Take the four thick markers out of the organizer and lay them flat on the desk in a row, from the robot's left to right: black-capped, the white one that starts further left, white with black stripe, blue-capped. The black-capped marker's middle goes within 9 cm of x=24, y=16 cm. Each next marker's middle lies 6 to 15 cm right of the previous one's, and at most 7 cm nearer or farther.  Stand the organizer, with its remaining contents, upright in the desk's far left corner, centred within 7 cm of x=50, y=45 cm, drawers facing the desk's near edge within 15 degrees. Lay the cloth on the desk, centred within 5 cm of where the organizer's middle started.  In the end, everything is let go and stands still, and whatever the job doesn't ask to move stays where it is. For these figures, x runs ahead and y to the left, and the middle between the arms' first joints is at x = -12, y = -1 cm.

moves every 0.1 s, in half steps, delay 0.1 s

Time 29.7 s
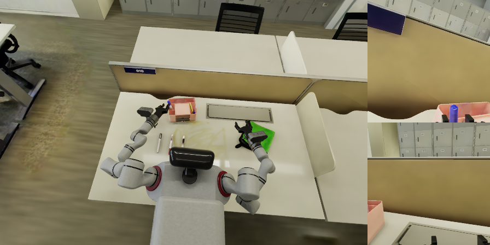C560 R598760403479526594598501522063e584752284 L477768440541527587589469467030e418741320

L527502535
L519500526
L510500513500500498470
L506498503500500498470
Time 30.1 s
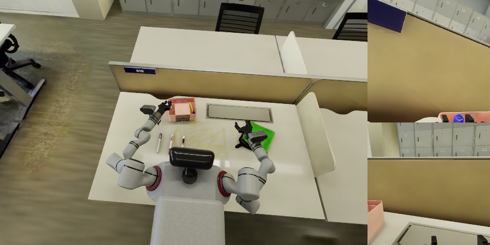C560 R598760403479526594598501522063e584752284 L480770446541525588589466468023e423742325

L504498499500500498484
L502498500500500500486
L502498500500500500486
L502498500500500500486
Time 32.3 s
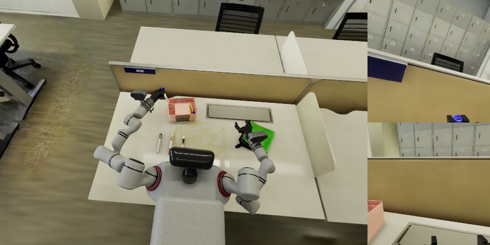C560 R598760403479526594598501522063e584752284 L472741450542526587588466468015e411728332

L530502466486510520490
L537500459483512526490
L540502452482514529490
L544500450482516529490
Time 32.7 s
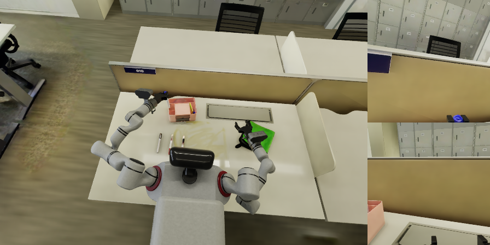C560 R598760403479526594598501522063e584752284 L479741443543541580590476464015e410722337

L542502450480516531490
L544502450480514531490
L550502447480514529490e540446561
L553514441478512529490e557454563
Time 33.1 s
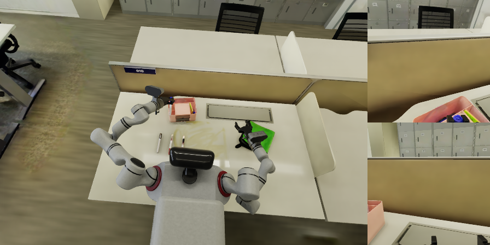C560 R598760403479526594598501522063e584752284 L488742432540562568590489457015e413709348

L556522436475508527490
L562538432475502523490
L565548429475498521490
L564562431476492517490
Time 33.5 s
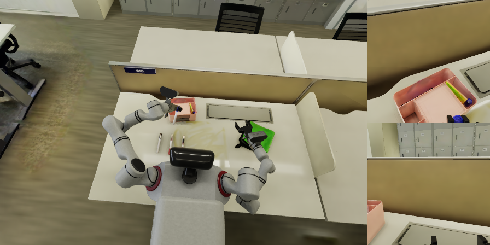C560 R598760403479526594598501522063e584752284 L500749418529580553590496456015e427702360

L560568436477486511490
L556574434477484509490
L556572436479484509490
L556574436479484511490
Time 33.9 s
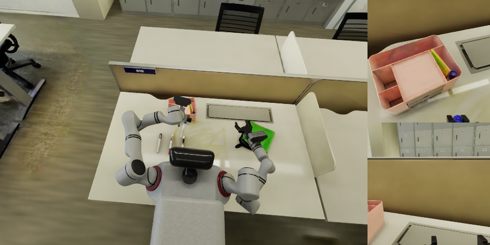C560 R598760403479526594598501522063e584752284 L512763405517590541595497468015e447703365

L556574434479484511490
L554574437479484509490e590534482
L551574441479484509490e585532475
L535572461479486507490
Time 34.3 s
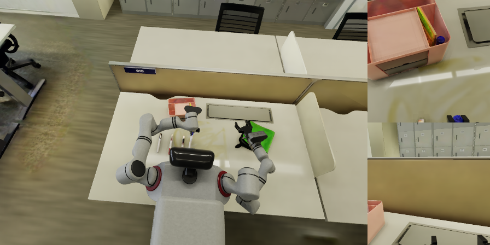C560 R598760403479526594598501522063e584752284 L523779392506596528598499481015e465709364

L524568483480488503490
L508560499484488502490
L506554501488492502490
L504540499494496501490
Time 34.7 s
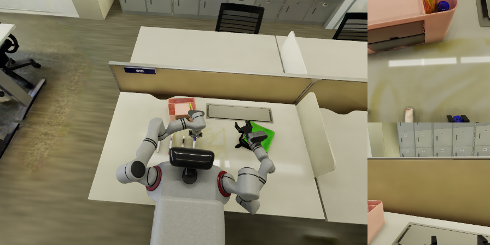C560 R598760403479526594598501522063e584752284 L526793390501599516600500490015e475712360

L504526498
L502514500498502500516
L498508500498500500516e497490504
L500502500500500498513e495490507
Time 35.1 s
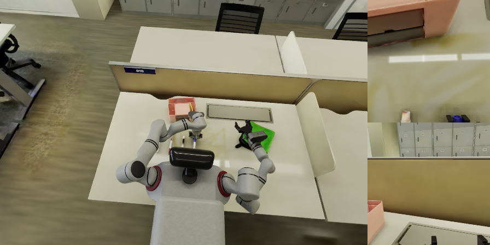C560 R598760403479526594598501522063e584752284 L527797389501599513600500491022e477713359

hold
hold
hold
hold
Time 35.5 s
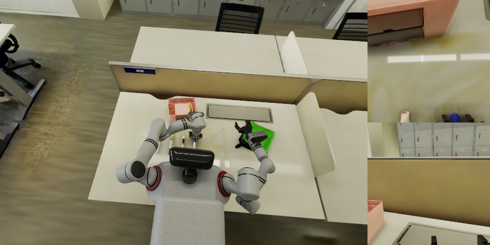C560 R598760403479526594598501522063e584752284 L527797390502599513600500491030e476712359

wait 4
L500492502504498499500
L500484502506498501500
L499464506514500502500
L499446510520498499500
L497438527528498498500
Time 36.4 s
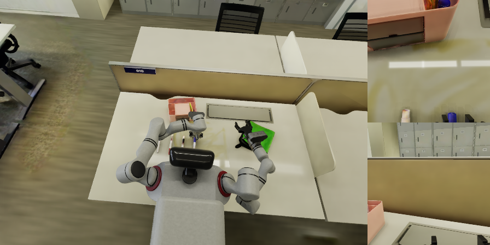C560 R598760403479526594598501522063e584752284 L528792390502598521600500493030e475711360

L494438545534498500500
L497446559536498501500
L499454567536496499500e503478506
L501458568536496499495
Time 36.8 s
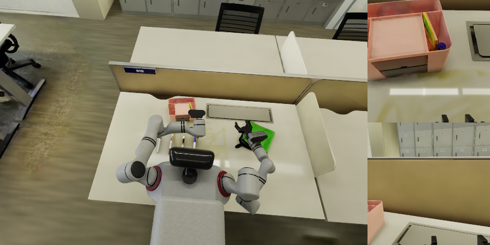C560 R598760403479526594598501522063e584752284 L527780399502590543600500495030e473708362

L501458570536498499495
L505458568536498499494
L503458568536496499500
L504464560532498498500
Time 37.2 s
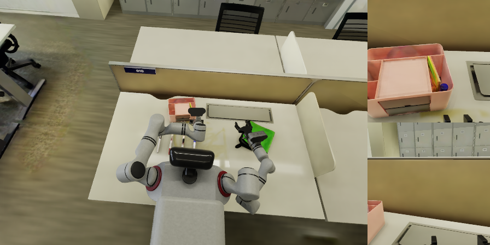C560 R598760403479526594598501522063e584752284 L527772414501575566600500499024e474706362

L505470552528498498500
L503480536518498500500
L505488520512500500500
L501494510
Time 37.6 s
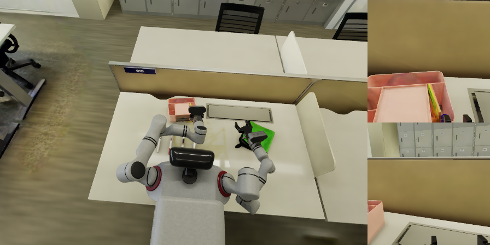C560 R598760403479526594598501522063e584752284 L528766424500563578600500500023e475706362

hold
hold
hold
L501500510
L502502518
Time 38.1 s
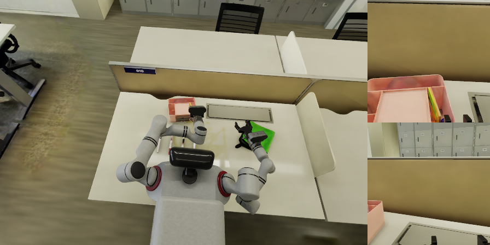C560 R598760403479526594598501522063e584752284 L528766425500562579600500500023e475706362

L501506542
L504508560
L502510566
L506514566
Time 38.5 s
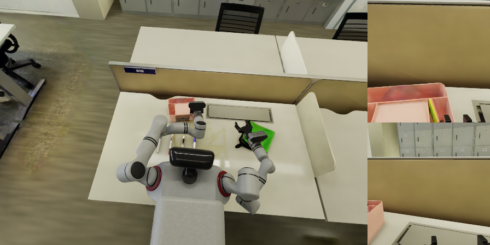C560 R598760403479526594598501522063e584752284 L528767435500561579600500500023e476706361

L505512552
L506522533
L506536528
L504536516498502500493
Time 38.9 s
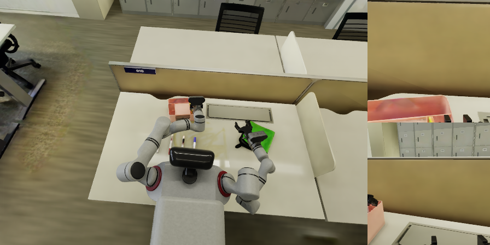C560 R598760403479526594598501522063e584752284 L528771445500561579600500501023e480707359

L505530505498502500493
L504526501500500500489
L504522498500500500492
L504510498500500500487
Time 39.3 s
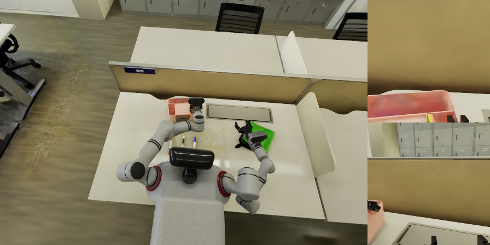C560 R598760403479526594598501522063e584752284 L528777447500562579600500500011e483710357

L500502500500500500491
hold
hold
hold
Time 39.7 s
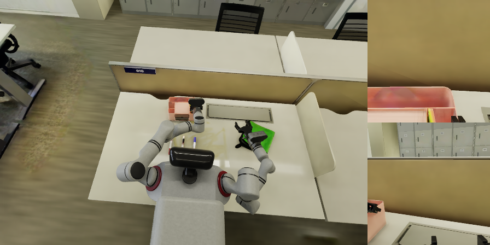C560 R598760403479526594598501522063e584752284 L528778447500562579600500500002e483711356

hold
L500492500
L500484500
L499468504
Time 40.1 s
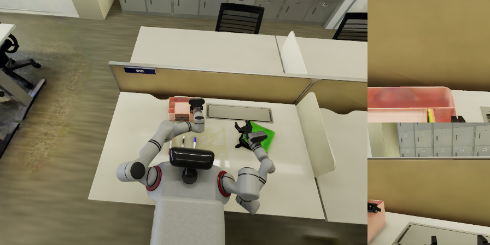C560 R598760403479526594598501522063e584752284 L529778446501562578600499500002e483710357

L495456507
L497460506
L497470504
L496484502e499482506
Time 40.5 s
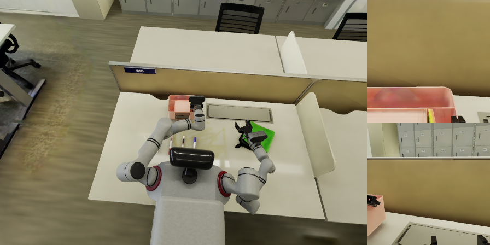C560 R598760403479526594598501522063e584752284 L529772446501562578600499500002e481707359

L499490504e501486504
L501492504
L501492504
L499494504
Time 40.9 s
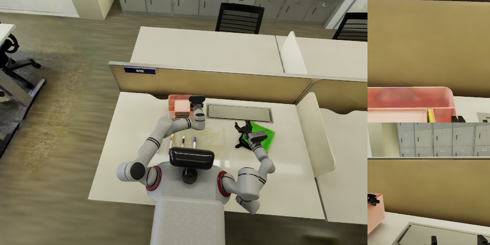C560 R598760403479526594598501522063e584752284 L529771446500562578600499500002e481705359

L499494504
L499496504
L499496504
hold
hold
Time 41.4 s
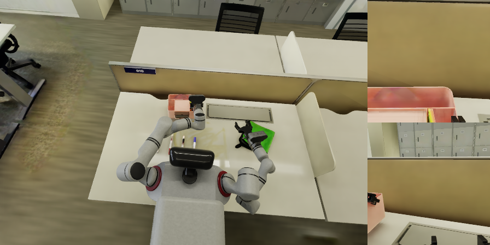C560 R598760403479526594598501522063e584752284 L528770447500562578600500500002e481705360

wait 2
L494500501
L490500501
L472502504
L461502507
L443502511
